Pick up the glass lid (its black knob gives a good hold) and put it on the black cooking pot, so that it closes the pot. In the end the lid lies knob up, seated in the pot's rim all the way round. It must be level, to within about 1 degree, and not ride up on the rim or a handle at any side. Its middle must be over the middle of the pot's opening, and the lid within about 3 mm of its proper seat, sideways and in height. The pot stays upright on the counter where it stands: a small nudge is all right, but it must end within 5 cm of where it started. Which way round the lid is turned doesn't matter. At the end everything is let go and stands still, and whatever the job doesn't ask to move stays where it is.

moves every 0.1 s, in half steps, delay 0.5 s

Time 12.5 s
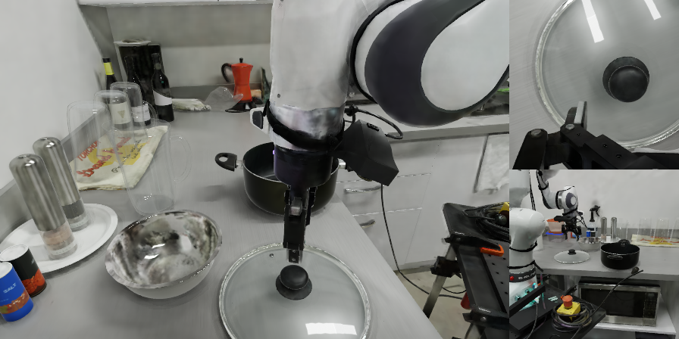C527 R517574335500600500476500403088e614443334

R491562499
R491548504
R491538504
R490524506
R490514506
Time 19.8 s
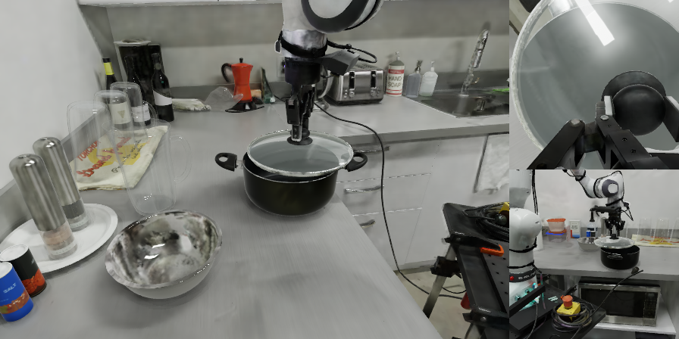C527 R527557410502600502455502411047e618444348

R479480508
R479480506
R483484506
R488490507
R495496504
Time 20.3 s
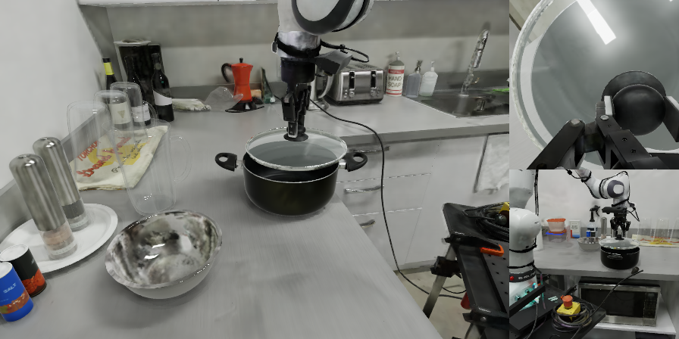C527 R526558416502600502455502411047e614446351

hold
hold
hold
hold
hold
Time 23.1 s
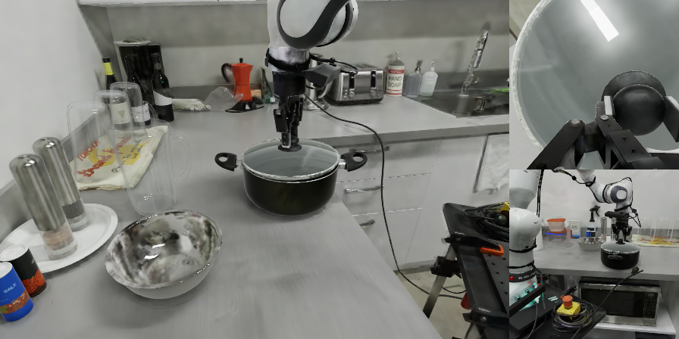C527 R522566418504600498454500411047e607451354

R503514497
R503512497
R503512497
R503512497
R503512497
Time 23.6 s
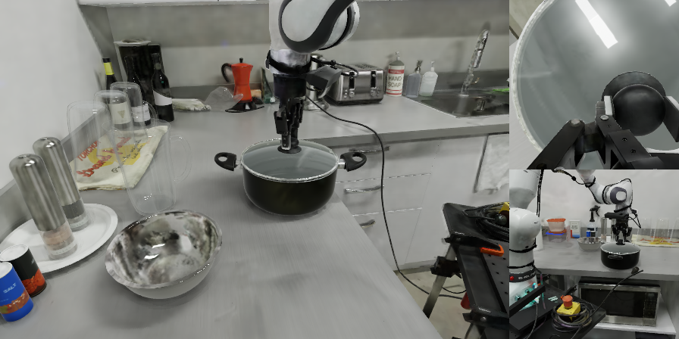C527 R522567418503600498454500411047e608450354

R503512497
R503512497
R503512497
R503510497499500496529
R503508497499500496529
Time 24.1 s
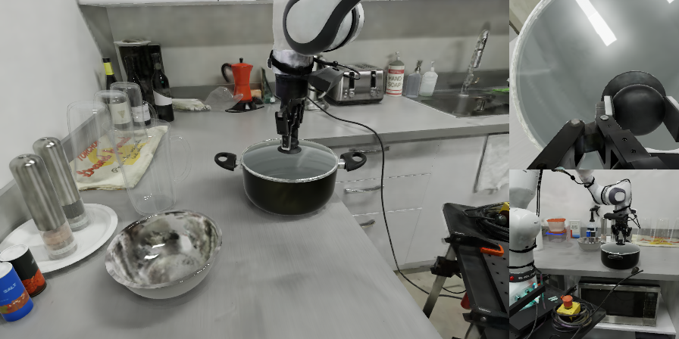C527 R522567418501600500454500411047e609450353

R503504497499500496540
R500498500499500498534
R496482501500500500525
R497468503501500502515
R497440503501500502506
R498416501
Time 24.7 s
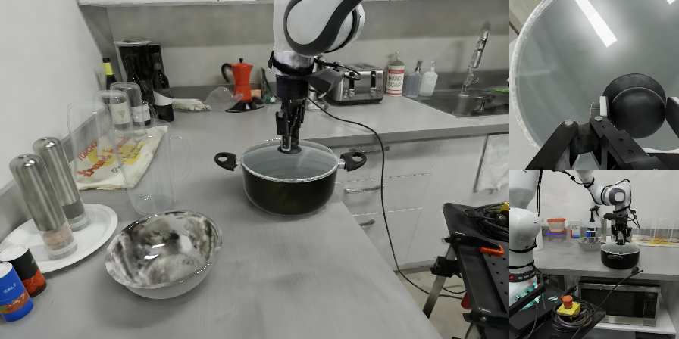C527 R523568417501600499454500411064e609450353

R500392500
R506374498
R507378497
R508390499498500494500
R509418501499500492500
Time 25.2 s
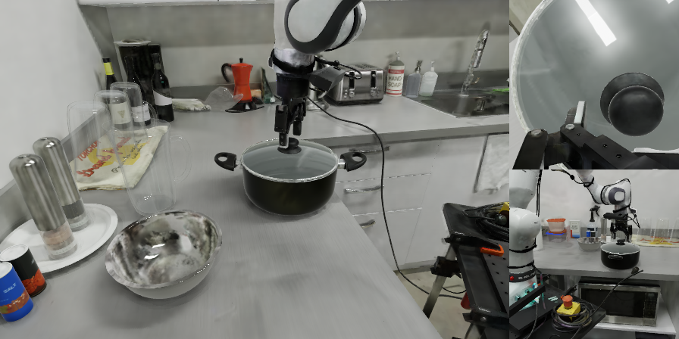C527 R522565418500600500454500411088e610449353

R509442501499500492500
R510464503501500491500
R510478503501500491500
R510482503500500489500
R510484503500500489500
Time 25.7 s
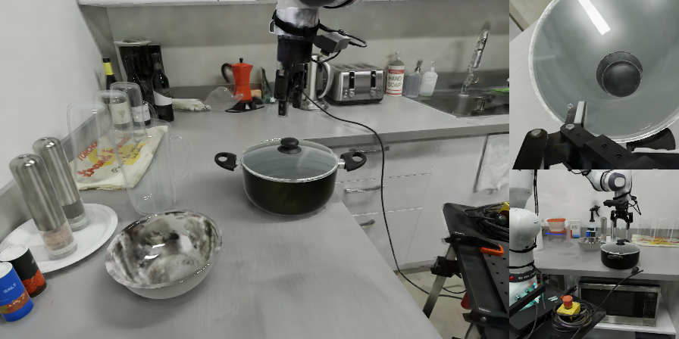C527 R521545417496600500454498411088e616445350

R510484503500500489500
R508484505501500491500
R506486504500500494500
R503492503
hold
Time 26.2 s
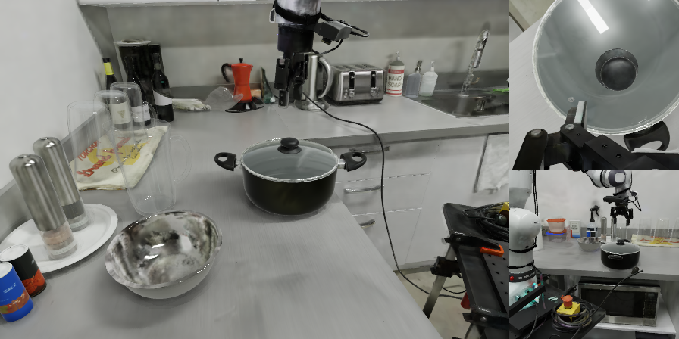C527 R522543417496600500454498411088e618444349

hold
R499506503
R498506501
R498504501
hold
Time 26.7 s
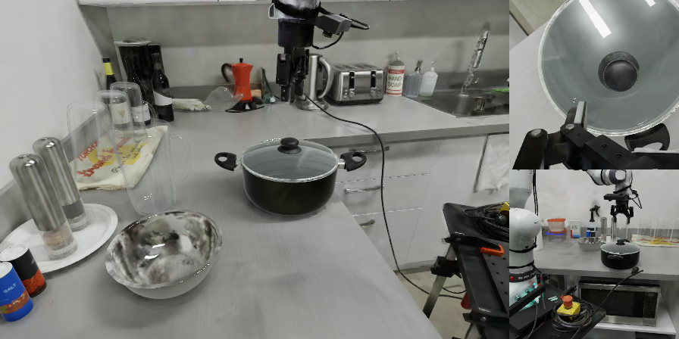C527 R523540417499600500455499411088e618444349

hold
hold
hold
hold
hold
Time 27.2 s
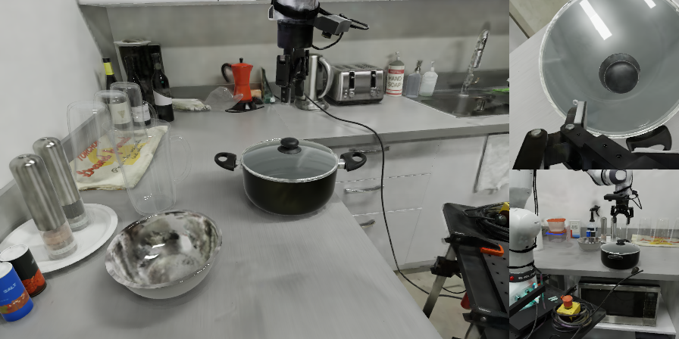C527 R523541417500600500455500411088e617444349

hold
hold
hold
hold
hold
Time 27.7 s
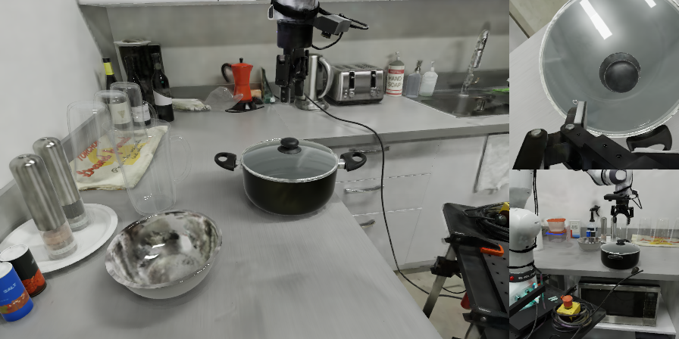C527 R523541417500600500455500411088e617444349

hold
hold
hold
hold
hold
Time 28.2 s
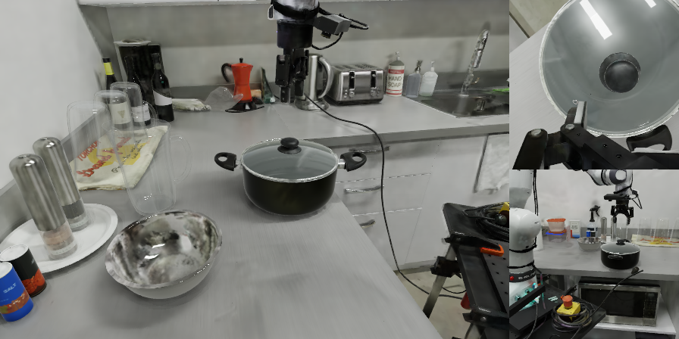C527 R523541417500600500455500411088e617444349

done
